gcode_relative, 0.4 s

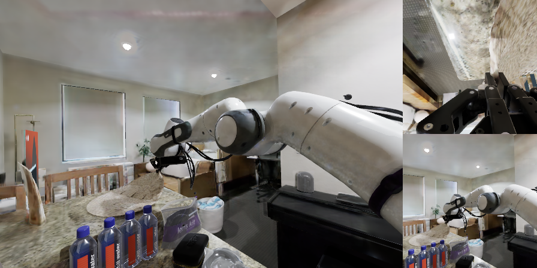R 926 -143 132, 63 -6 -78, 15 99 5, 9. Camera 112 325 327, 71 -71 0, -71 -71 -2

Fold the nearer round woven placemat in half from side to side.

G91 G1 X-0.5 Y39.0 Z67.0 A-1.1 B-1.4 C2.5 S0.0
